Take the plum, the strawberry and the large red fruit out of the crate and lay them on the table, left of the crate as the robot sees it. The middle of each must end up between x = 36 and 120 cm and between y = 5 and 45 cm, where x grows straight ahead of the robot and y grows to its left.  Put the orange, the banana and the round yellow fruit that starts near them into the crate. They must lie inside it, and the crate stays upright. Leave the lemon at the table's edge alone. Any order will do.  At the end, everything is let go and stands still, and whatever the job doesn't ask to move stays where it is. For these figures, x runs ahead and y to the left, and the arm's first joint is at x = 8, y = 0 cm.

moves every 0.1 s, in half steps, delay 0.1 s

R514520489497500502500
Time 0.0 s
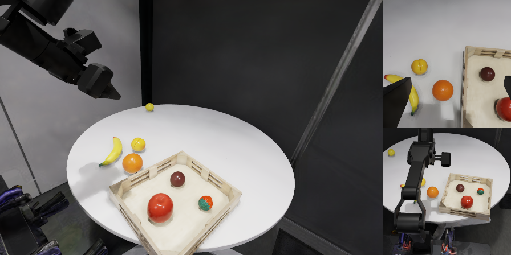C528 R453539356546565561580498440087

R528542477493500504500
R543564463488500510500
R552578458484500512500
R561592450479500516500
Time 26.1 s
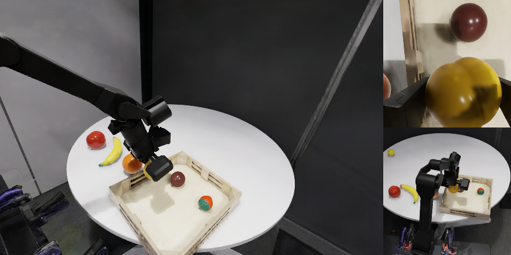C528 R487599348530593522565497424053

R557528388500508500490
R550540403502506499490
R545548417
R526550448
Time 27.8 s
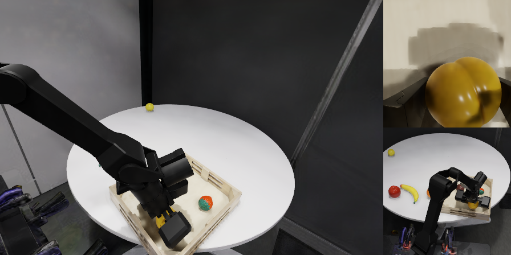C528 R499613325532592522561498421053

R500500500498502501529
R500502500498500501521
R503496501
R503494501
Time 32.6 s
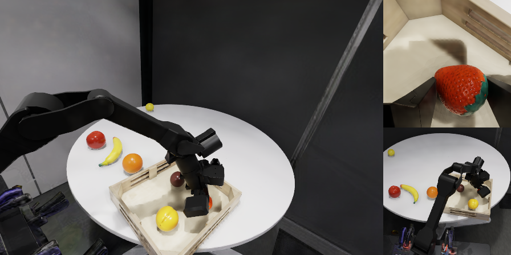C528 R527610339548588496491501400039

R462418538502486499500
R437434568500472500500
R421452585500460500500
R411474596499450498500
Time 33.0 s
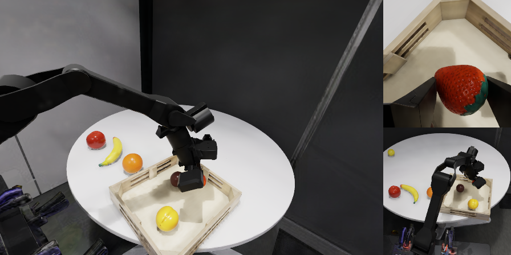C528 R516596352548588505507502400039

R409488600499446498500
R411496599499442498500
R409500600499440498500
R410500597499440498500
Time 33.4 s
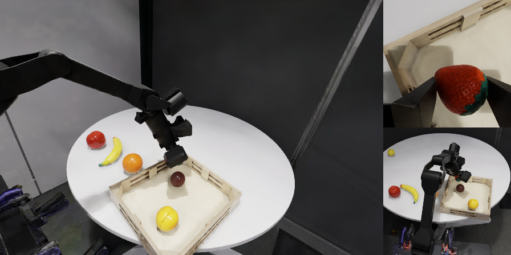C528 R498595372543587523546502411039

R409498600499440498500
R409500600502442499500
R411506599500446500500
R413522595499450498500
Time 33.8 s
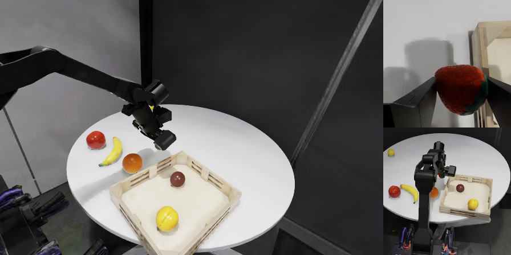C528 R477596395529587539580501439039

R414534597499454498500
R433556578500470500500
R450570560500486500500
R475566535
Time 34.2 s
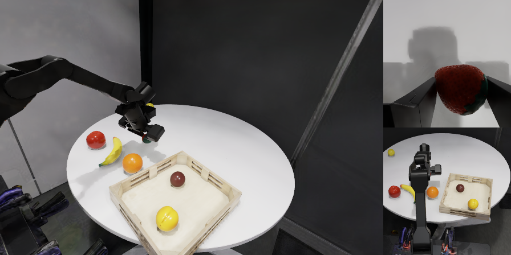C528 R465606409520587544590501456039

R492556517
R500534507
R501524502
R502512499
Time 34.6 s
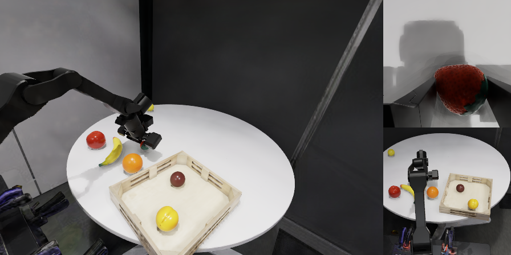C528 R463615410521588544590501456039

R500504500
hold
hold
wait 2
R501502497500500500528
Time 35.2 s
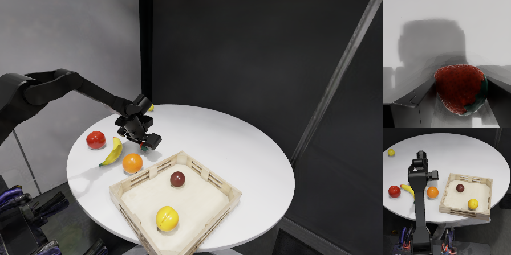C528 R463615411521588544590501456039

R500500500502500499528
R499500498500500500517
hold
hold
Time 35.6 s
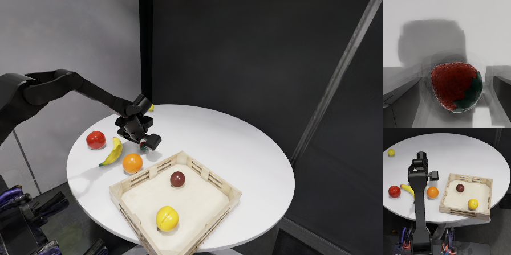C528 R463615410521588544590501456065

hold
hold
R494482490500500500522
R486462478500500500522
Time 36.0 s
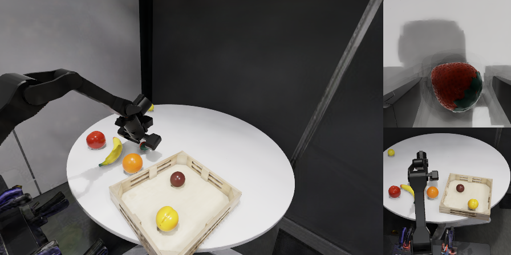C528 R463614410521588544590501456077

R468450464494482499509
R451450455487464499500
R441456455483448499500
R436464455480444498500
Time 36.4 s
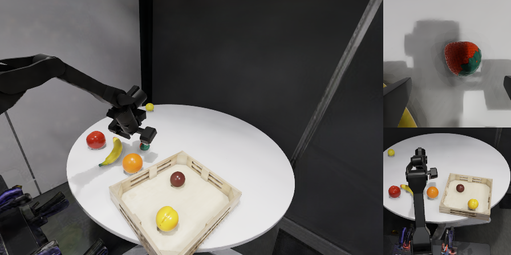C528 R454604402512590541597498475086

R435470456482444497500
R433474457482446497500
R443480465486460500500
R453486470490472499500
